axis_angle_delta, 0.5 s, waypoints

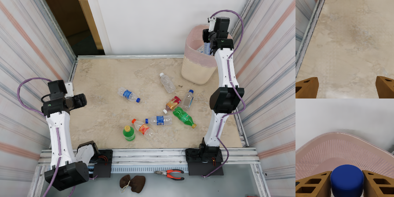R 601 -347 357, 90 -10 -42, -3 -98 17, 30. L 231 377 238, 54 17 -83, 30 -95 0, 63. Camera -166 0 962, 49 0 -87, -1 -100 -1

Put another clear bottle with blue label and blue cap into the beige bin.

right position: -0.4 1.4 -4.8; rotation: 0.01 0.93 0.37 5.0; gripper: 5.4
left position: -0.1 0.0 -0.1; rotation: 0.68 -0.70 -0.24 0.2; gripper: 6.4
